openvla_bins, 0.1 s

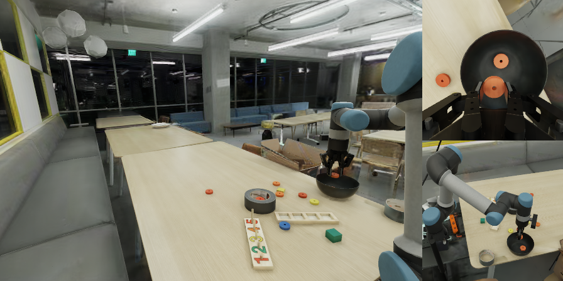R 548 139 910, 3 97 23, 100 -1 -8, 33. Camera 477, -3 -97 -24

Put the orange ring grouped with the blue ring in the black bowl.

128 132 129 128 128 128 1
